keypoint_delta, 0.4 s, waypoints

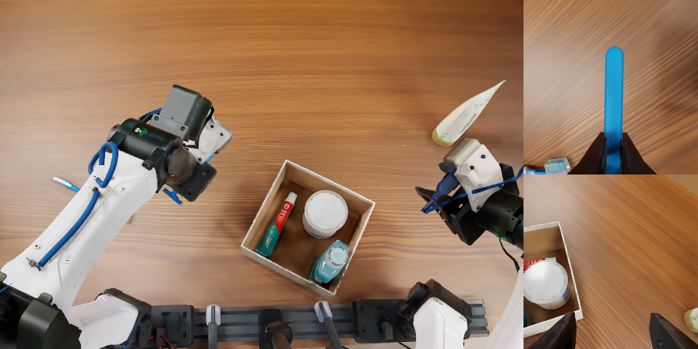R 255 624 196, -47 63 62, 72 -13 68, 45. L -127 749 246, 5 98 20, 80 8 -59, 10. Camera 890, 0 95 31, 100 0 0

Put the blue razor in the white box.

R511489519504467544533484520 L642489451467497523479495504
